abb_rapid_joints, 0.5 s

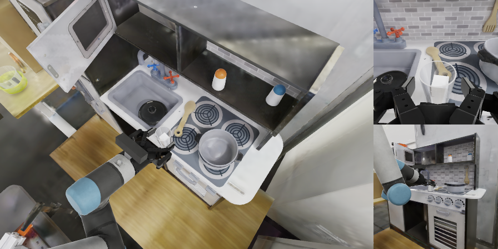R joints -201 -51 124 -226 -69 -9, 671 -21 307, 91 3 -42, 3 -100 -1, 72. Camera 520 -252 914, 35 30 -89, 65 -76 0
MoveAbsJ [-201.0,-51.0,123.9,-226.1,-69.3,-9.5], vmax, fine, tool0;
g_MoveTo 71.8;

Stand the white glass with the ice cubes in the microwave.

MoveAbsJ [-200.6,-51.0,123.3,-225.4,-70.1,-9.6], vmax, fine, tool0;
g_MoveTo 19.0;
